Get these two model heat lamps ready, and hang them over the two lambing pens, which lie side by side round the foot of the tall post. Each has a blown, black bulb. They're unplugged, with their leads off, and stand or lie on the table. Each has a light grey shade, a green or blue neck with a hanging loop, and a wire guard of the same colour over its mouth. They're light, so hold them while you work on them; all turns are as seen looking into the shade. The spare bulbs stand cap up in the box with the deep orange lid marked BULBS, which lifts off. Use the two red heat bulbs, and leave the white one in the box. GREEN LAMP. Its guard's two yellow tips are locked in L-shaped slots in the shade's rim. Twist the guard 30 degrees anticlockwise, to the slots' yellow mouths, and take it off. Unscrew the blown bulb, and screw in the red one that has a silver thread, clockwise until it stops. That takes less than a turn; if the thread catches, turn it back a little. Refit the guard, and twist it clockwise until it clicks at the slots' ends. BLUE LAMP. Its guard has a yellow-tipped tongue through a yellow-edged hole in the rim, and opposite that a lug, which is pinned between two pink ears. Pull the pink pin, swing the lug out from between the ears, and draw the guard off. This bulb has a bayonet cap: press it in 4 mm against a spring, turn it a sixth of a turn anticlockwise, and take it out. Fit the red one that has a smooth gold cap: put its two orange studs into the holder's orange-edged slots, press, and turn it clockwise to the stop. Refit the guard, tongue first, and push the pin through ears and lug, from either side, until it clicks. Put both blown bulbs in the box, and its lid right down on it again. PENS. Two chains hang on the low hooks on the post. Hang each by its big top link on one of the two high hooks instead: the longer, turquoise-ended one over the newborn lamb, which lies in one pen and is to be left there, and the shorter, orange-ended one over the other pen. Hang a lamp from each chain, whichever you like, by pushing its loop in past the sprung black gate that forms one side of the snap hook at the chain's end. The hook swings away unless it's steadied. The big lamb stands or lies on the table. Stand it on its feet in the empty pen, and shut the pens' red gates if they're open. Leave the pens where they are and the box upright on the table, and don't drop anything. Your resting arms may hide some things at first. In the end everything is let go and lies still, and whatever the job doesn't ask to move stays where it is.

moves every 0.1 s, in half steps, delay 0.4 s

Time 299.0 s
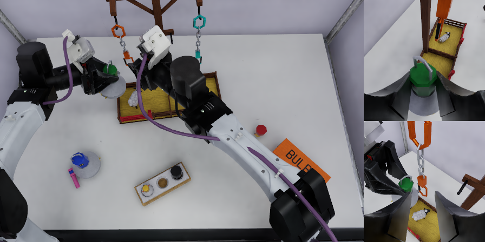C568 R470647353428506569569502572039 L451672356585526546548500412036

R487504509
R477508519
R477508519
R477516519
R483518517
R483512519
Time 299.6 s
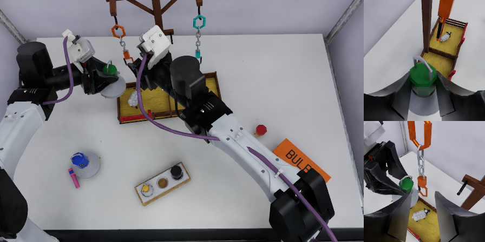C568 R469646354428505569569502572039 L451672356585527546548500412036

R489514513 L500496500
R491518512494500498500
R491518512494500496500
R489516515494500498500
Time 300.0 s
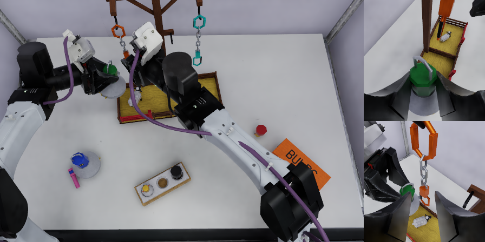C568 R465646357427503568568502573039 L451673356585527546548499412036

R487516515494500496500
R489520511494500496500
R494522508492502496500
R498520502492502496500
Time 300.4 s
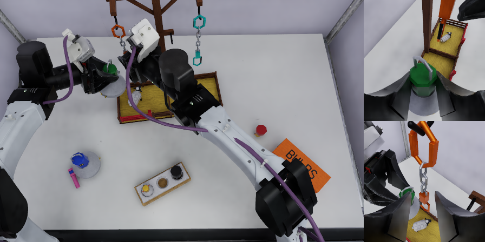C568 R463646358427503568568502573039 L451672357585526546548500412036

R500518500494500496500
R502516502494502498500
R502514502
R502514502
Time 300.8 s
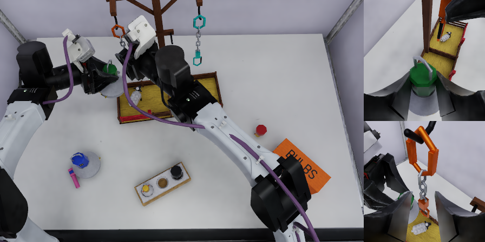C568 R462646360427503568568502573039 L451672357585527546548499412036

R502512502
R502508502
R502502502
hold
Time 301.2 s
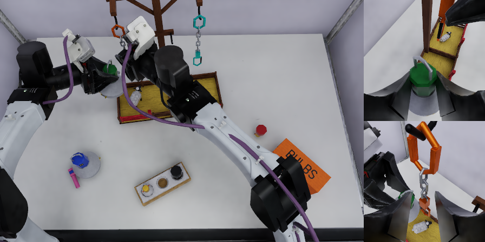C568 R461647360427505568568502573039 L451672357585527546548499412036

hold
hold
R500498502502500500461
R500498502502500500461
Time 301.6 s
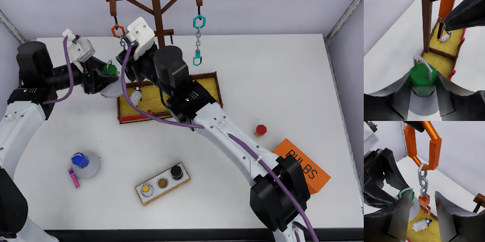C568 R461649360427506568568503573039 L451672357585527546548499412036

R500498500502500500475
R500498500502500500485
R500498500502500500485
R500498500502500500485
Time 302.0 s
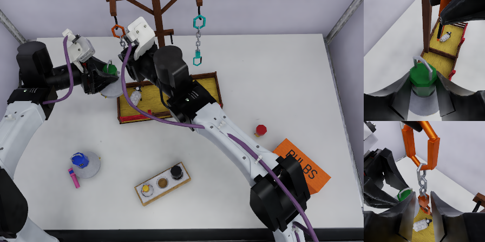C568 R462649360427506568569503573021 L451672357585527546548499412036

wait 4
R500504500502504500490 L514500499
R500510502502508500490 L524498499
R500514500502510500490 L532498502
R500518500500508500490 L526498503
R502516500 L520496507
R504514500 L513496511504494500490
